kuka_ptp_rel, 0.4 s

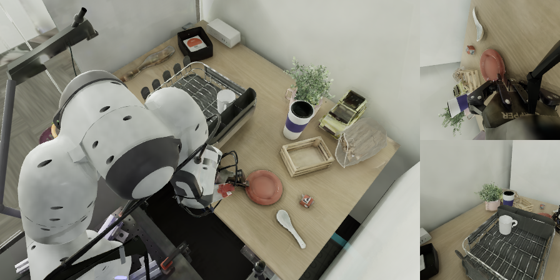R joints -20 25 13 -142 -134 136 71, 503 -131 230, 56 -54 -63, -46 43 -78, 16. Camera 134 -315 1168, 38 37 -85, 70 -72 0

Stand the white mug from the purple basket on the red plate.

PTP_REL {A1 0.09, A2 -0.19, A3 0.09, A4 -0.33, A5 0.10, A6 -0.15, A7 0.13}
GRIP(15.7)
